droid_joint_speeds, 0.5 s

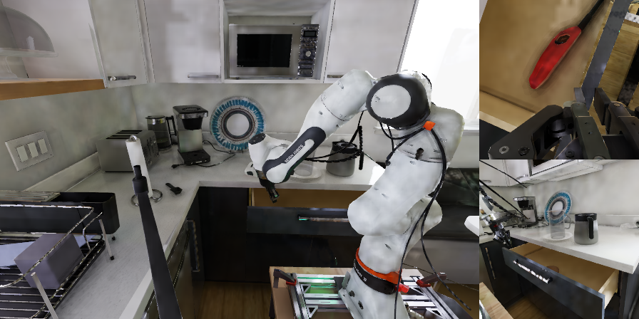R joints 12 -6 36 -144 -26 134 -42, 348 286 5, 24 -27 -93, -93 -33 -15, 18. Camera -516 425 559, 92 2 -38, 3 -100 0

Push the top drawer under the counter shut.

[0.12, 0.16, 0.21, -0.02, -0.45, -0.17, 0.03, 0.99]
